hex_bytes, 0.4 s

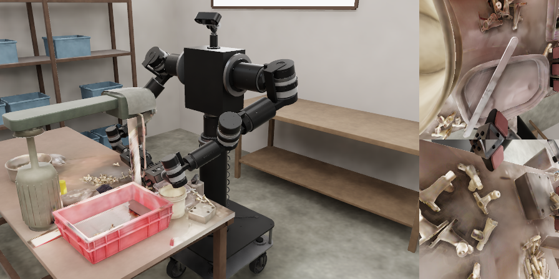R -340 901 1903, 98 19 3, -6 44 -89, 117, tips -37 84 168, 62 208 226, 61 231 196, 52 251 166. L -189 852 1669, 51 23 83, 74 -60 -29, 117, tips -32 -92 165, 50 -216 210, 42 -235 180, 40 -256 150. Base. Camera 924, 0 34 94, 100 0 0

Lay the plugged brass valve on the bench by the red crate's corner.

7F87EC7EA80680180600080080080081280580480580F80D8008008007FF8067FD80080080009E8008008008147F680680D7FC8018127EF80A800800800
